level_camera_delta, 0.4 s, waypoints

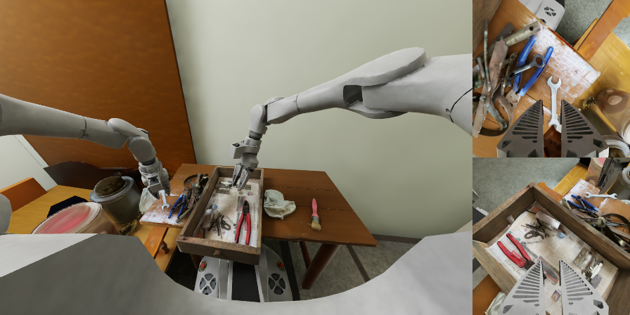R -1 446 489, -31 93 -19, -55 -1 83, 35. L -387 525 510, -11 98 18, -86 0 -51, 38. Base. Camera 582, -1 51 86, 100 1 0

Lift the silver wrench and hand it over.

R484503498496503502501 L498518500500500500499 B500500499
